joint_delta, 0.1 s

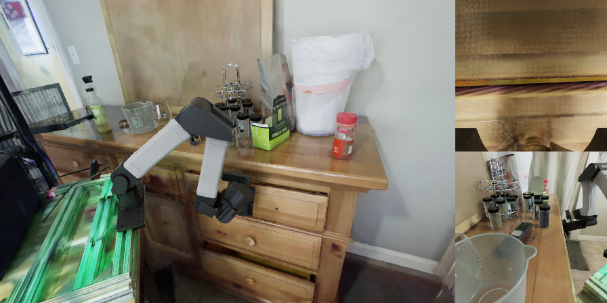R joints -22 145 38 67 -61 -36, 361 2 -190, 66 68 -32, 71 -70 -1, 40. Camera 138 -588 360, 25 85 -46, 94 -33 -9

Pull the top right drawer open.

R451446478366491395480
